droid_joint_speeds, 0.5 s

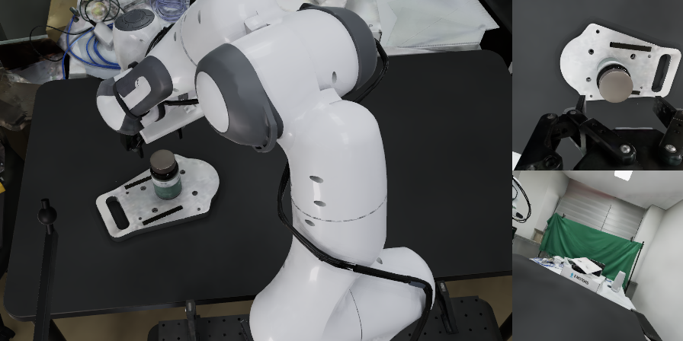R joints 15 19 15 -124 -8 143 5, 499 277 181, 2 0 -100, -49 87 -1, 88. Camera -329 148 1179, 60 -6 -80, -9 -100 0

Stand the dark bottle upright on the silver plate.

[0.00, 0.00, 0.00, 0.00, 0.00, 0.00, 0.00, 0.00]
